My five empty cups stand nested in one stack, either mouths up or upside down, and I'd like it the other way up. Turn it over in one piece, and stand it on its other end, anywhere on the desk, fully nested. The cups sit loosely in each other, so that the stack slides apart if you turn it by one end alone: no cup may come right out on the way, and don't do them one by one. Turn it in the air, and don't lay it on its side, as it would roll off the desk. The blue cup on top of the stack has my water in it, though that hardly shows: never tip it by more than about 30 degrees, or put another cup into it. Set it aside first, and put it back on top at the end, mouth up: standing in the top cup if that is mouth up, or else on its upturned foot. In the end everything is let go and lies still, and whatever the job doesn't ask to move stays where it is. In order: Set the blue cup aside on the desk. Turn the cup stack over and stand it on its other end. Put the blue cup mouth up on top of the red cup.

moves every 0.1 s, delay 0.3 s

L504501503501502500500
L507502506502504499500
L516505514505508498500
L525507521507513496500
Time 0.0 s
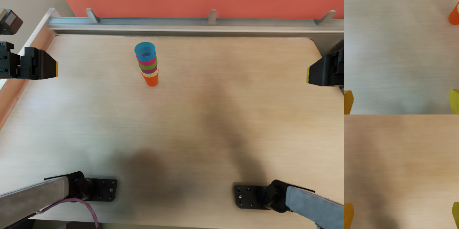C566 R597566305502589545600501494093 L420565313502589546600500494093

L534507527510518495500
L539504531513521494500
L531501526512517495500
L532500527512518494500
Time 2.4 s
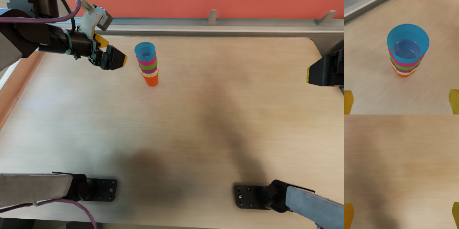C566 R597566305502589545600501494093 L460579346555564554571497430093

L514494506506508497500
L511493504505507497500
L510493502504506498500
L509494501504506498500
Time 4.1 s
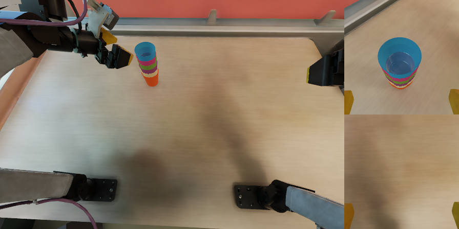C566 R597566305502589545600501494093 L465579348563558551564499423093

hold
L499502500
hold
hold
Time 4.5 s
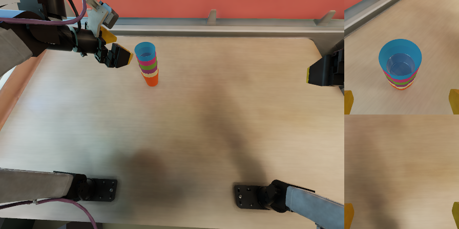C566 R597566305502589545600501494093 L465578349563558552564499423093

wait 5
L503504502
L506507505
L513514513
L521519520
L524522524
L521519524
L516511523502496501500
L509501518504496501500
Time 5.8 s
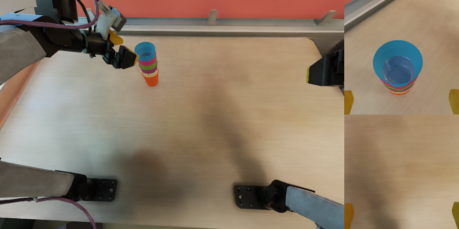C566 R597566305502589545600501494093 L470583351564559549562498421093

L508498516504496500500
L507499514503497500500
L508502514502497500500
L507503512502497500500
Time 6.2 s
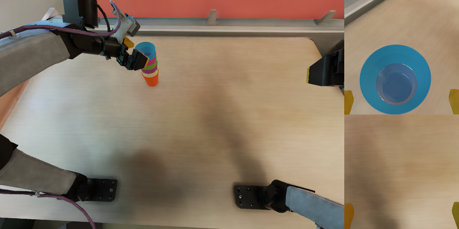C566 R597566305502589545600501494093 L476590356564560548562498421093

L506503511502497500500
L504500509502497500500
L504501509502497501500
L505502510501497501500
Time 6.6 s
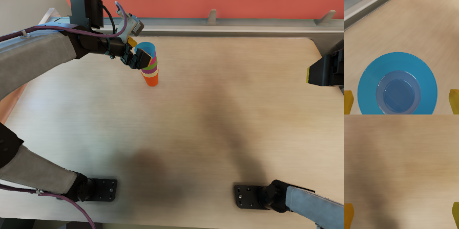C566 R597566305502589545600501494093 L478591359564559549562498421093

L505502510501497501500
L504500509501497500500
L501498506502497500500
L500497506502497500500
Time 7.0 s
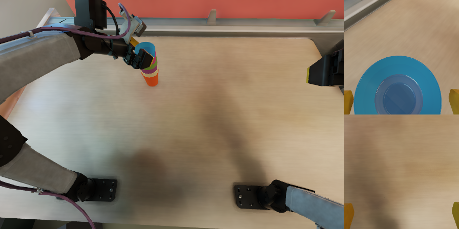C566 R597566305502589545600501494093 L479593360564559549562498421093

L500497505502497500500
L500498504501497501500
L500498503
L500499502
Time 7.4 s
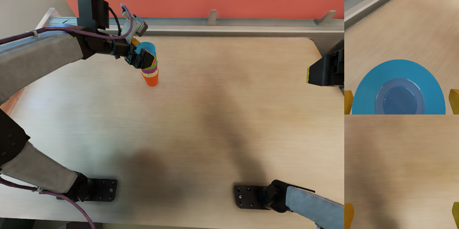C566 R597566305502589545600501494093 L480593361564559549562499421093

L500498502
L499498501
hold
hold
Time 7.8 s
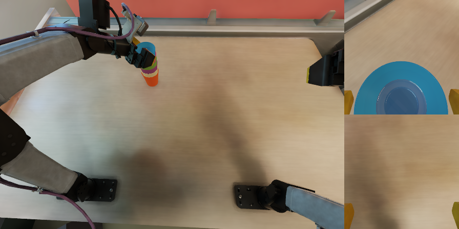C566 R597566305502589545600501494093 L480593362562559551564499423093

hold
L500499500500500500495
L500500500500500500495
L500500500500500500494
L500501500500500500494
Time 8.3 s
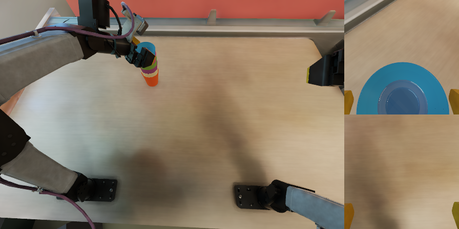C566 R597566305502589545600501494093 L480593362562559552564500423092

L500501499500500500494
L500501500500500500494
L500501500500500500494
L500500500500500500494
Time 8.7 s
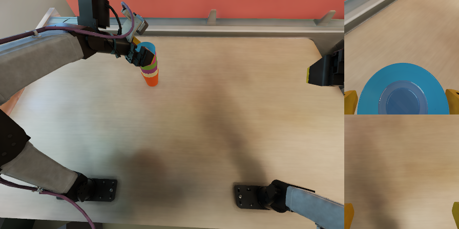C566 R597566305502589545600501494093 L480592362562559552564500423082

L500501500500500500494
L500501500500500500494
L500501499500500500494
L500501499500500500494
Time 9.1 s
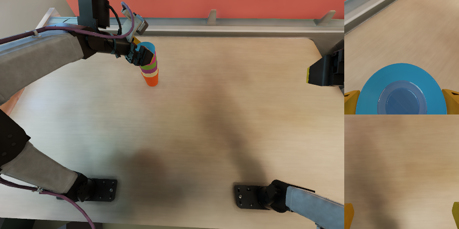C566 R597566305502589545600501494093 L480592362562559552564500423075

L500501499500500500494
L500501499500500500494
L500501499500500500507
hold
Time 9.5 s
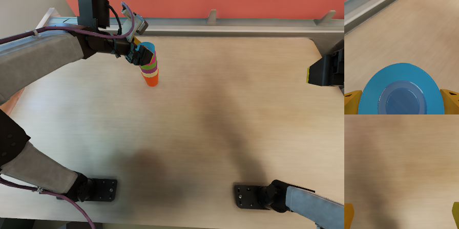C566 R597566305502589545600501494093 L480592362562559552564500423072

L500495499
L500489499
L500472499
L500455499
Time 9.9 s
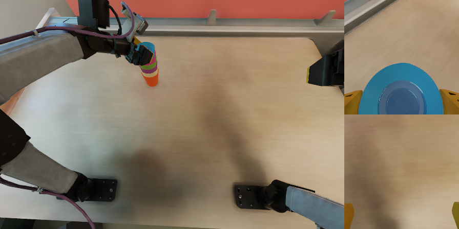C566 R597566305502589545600501494093 L480592362562559552564500423071

L500439499
L500435498
L498446495497501500500
L496460495494500501500
L488479501492499501500
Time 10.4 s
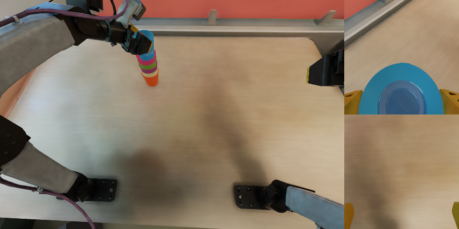C566 R597566305502589545600501494093 L480578364562556554564503423071

L480490507491497501500
L471500515492495501500
L463504521493494501500
L464505521495494500500
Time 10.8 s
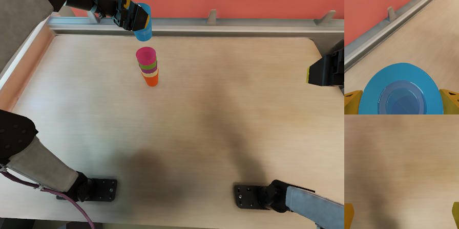C566 R597566305502589545600501494093 L480562366563554556565504424071

L466508521496494500500
L469511520497495499500
L469511522498495499500
L471519521499494499500
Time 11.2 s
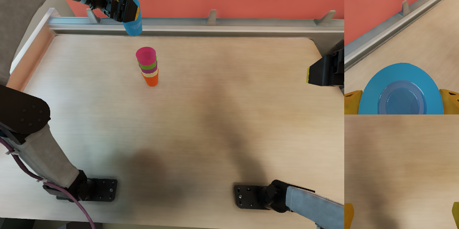C566 R597566305502589545600501494093 L470563375557558558571501429071

L474526518500494499500
L479529516501494499500
L482531515502493499500
L482523516506492499500
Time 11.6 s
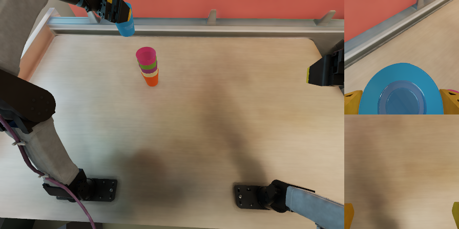C566 R597566305502589545600501494093 L462570382553560560575499434071

L481520516508491499500
L483504513509493499500
L483498514510492499500
L482497516511492499500
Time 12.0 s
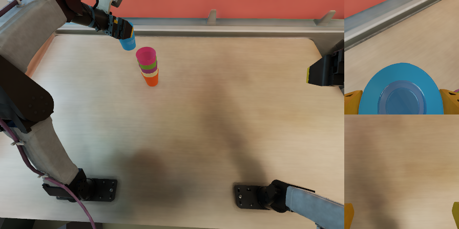C566 R597566305502589545600501494093 L458589385549564558579495439071

L481510515509491500500
L482505512508493500500
L482508513508493500500
L483514515508493500500
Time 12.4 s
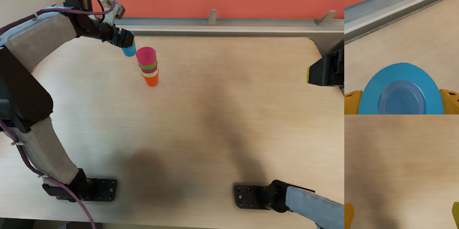C566 R597566305502589545600501494093 L455600387545564563583496445071

L483523514506493500500
L484527512504494500500
L486527511504495500500
L487525509503496500500
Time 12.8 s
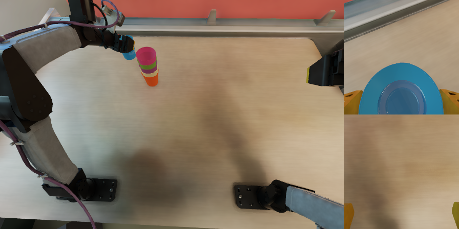C566 R597566305502589545600501494093 L453606389541561568586499449071

L488520508503496499500
L489514508503497499500
L490511506503497500500
L490510505502498500500
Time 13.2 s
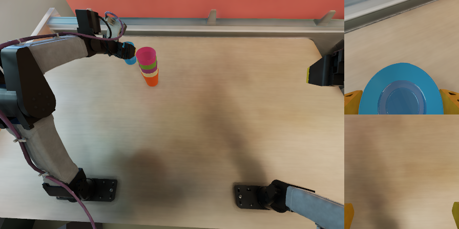C566 R597566305502589545600501494093 L452614391539561569587499451071

L490511504
L491513503
L491514502
L491514502
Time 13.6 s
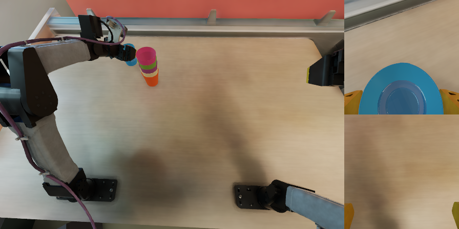C566 R597566305502589545600501494093 L451617392539560570588499452071

L491510503
L491506503
L491504502
L491504502
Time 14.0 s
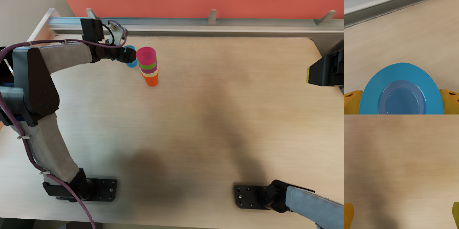C566 R597566305502589545600501494093 L451620392539560570588499452071

L491504502
L491504502
L492504501
L495504500
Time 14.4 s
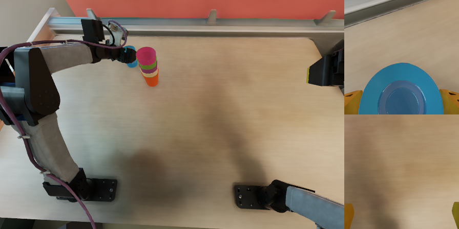C566 R597566305502589545600501494093 L451620392539559570588500452071

L498503500
hold
hold
hold
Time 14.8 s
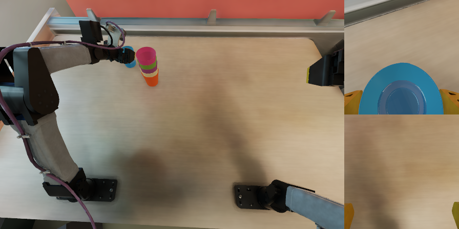C566 R597566305502589545600501494093 L449621392538559571588500453071

hold
L501500500500500500522
L501500500500500500522
L501500499500500500513
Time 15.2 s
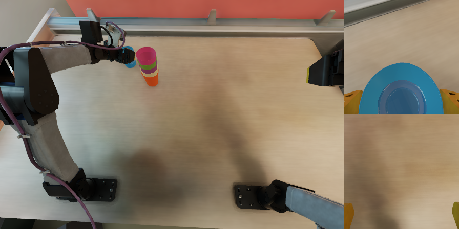C566 R597566305502589545600501494093 L449621392538559571588500453071

L501502498
L501502498
L501502498
R499499506501498500500 L499499493
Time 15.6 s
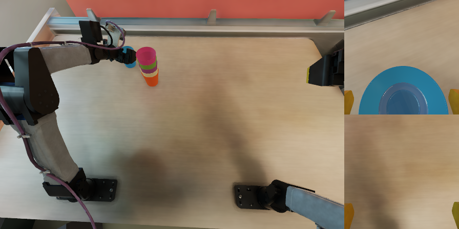C566 R597566305502589545600501494093 L449620393538558572588500453093

R498498511503497500500 L496495488
R496497524506493500500 L491485478
R494495535510489499500 L485469472
R492494536510488500500 L484456476504500500500
R488491541513485500500 L484445477506501500500
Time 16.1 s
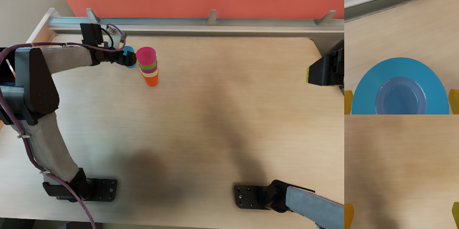C566 R597566306502589545600501495093 L449624390538561570588499453093

R486489546515483500500 L487449474505502500500
R486488543514484499500 L491463472502503500500
R484486547516483499500 L495474471502506499500
R482483549518482499500 L499480473502508498500
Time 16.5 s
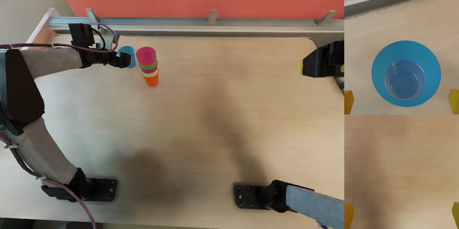C566 R597567315498586551600500503093 L443617384536560572590499456093

R484481543517484499500 L501484476502508498500
R482479545518483498500 L508485479506511496500
R480478548520481498500 L514487479509515494500
R481479541518483498500 L514486483510514495500
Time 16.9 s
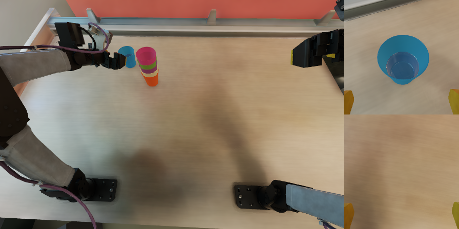C566 R594567327492581558599498516093 L440613377538559571589498455093

R480479543519482498500 L517486485513517493500
R478476545520481497500 L520485486517519491500
R480477538518484498500 L517483489515517493500
R478477539519483497500 L519488487516518492500
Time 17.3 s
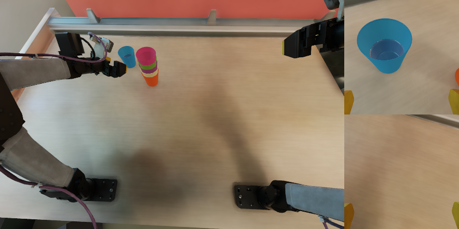C566 R591566339485573566595493530093 L443617370549556567584492446093

R476476540521481497500 L521492486517520491500
R472475545524479496500 L524502480516523489500
R470475547525478495500 L525510478515525488500
R468474545526478495500 L526511478516525488500
